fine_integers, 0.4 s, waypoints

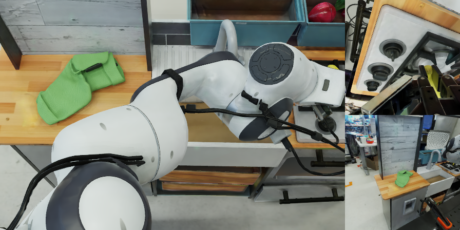R 655 -520 77, 24 -50 -83, 90 43 1, 11. Camera 230 -196 922, 41 0 -91, 0 -100 0
65528,-52028,7709,13958,22043,-4154,1104

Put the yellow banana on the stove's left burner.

65824,-52491,5903,13950,22044,-4170,8
